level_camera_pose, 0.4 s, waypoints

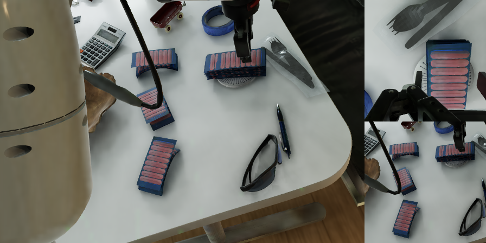R -16 644 659, -1 100 0, -15 0 -99, 70. Camera 717, -21 78 59, 97 25 0
R496661415499600500485500401070

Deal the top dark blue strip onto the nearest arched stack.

R502663414499600500486500401070
